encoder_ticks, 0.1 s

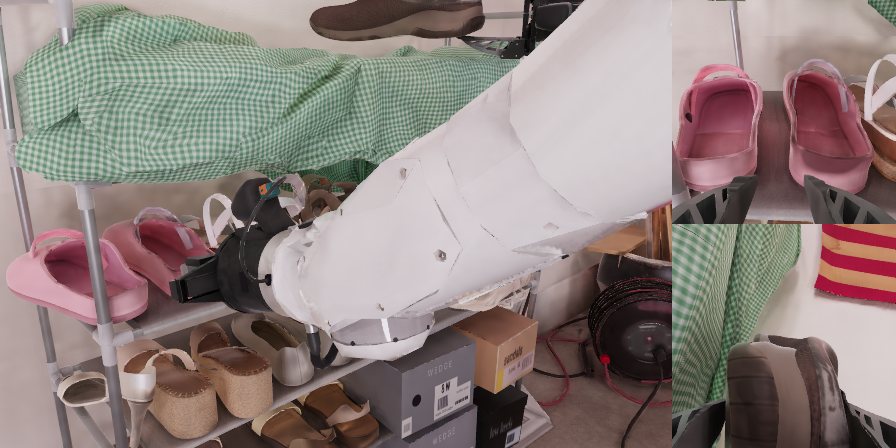R joints -91 -73 62 -128 -81 -7 28, 432 48 349, 77 64 -3, -8 14 99, 56. L joints 132 -41 -93 -94 -51 -24 10, 362 465 78, 95 17 -25, 18 -98 -1, 33. Camera -169 640 295, 81 -51 -29, -53 -85 1
1009,1215,2749,591,1122,1974,2365,56,3548,1582,989,982,1468,1777,2163,33

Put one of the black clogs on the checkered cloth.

1074,1161,2721,638,1121,1987,2438,15,3548,1582,989,982,1468,1777,2163,32
